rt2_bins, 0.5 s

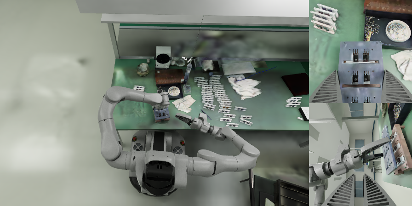R 421 -122 184, 31 95 9, 2 9 -100, 20. L 540 11 87, 35 5 -93, 26 -96 5, 112. Camera -188 24 1378, 51 2 -86, 8 -100 2

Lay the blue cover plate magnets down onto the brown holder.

0 128 128 127 129 128 128 212 129 128 118 131 129 129 103
